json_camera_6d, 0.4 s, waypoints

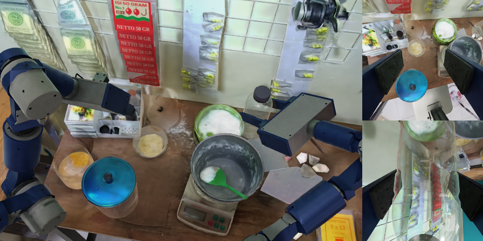R 187 -28 864, -52 -25 81, -76 57 -31, 64. L -146 -29 778, 31 17 94, 92 18 -34, 58. Camera 1013, 0 -51 -86
{"right": {"position": [0.187, -0.028, 0.864], "rotation": [0.388, 0.779, 0.493, -0.759, 0.573, -0.308], "gripper": 0.064}, "left": {"position": [-0.146, -0.029, 0.778], "rotation": [0.227, -0.969, 0.098, 0.924, 0.182, -0.335], "gripper": 0.058}}

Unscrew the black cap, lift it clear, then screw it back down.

{"right": {"position": [0.261, -0.018, 0.926], "rotation": [0.256, 0.851, 0.459, -0.889, 0.393, -0.233], "gripper": 0.023}, "left": {"position": [-0.148, -0.029, 0.780], "rotation": [0.214, -0.971, 0.104, 0.929, 0.170, -0.328], "gripper": 0.058}}
